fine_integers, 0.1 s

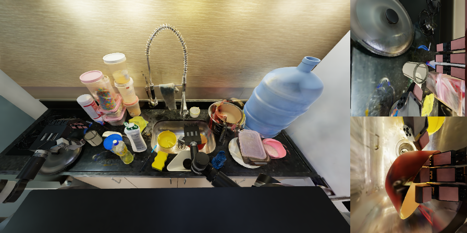R 583 -94 -67, 52 68 -52, 66 -71 -26, 0, tips -16 93 163, -26 99 129, -25 100 89, -22 120 66. L 480 564 126, 54 -78 -31, -75 -62 24, 87, tips -26 -96 160, 3 -186 191, -4 -210 167, -4 -228 136. Base. Camera 110 2 724, 67 -1 -75, -1 -100 0
58283,-9394,-6734,-22306,-6992,-10740,0,-1569,9261,16269,-2615,9876,12904,-2481,9983,8888,-2220,11953,6574,48001,56442,12648,19855,-7293,12530,8719,-2592,-9625,15991,254,-18635,19131,-355,-21032,16673,-445,-22772,13628,0,0,0

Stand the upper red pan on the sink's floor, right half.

58453,-9598,-7426,-22306,-6992,-10740,0,-1608,9277,16215,-2589,9892,12917,-2439,9981,8883,-2188,11942,6562,47994,56417,12652,19854,-7298,12530,8674,-2586,-9629,15985,298,-18668,19154,-321,-21059,16689,-406,-22804,13646,4,-1,-3
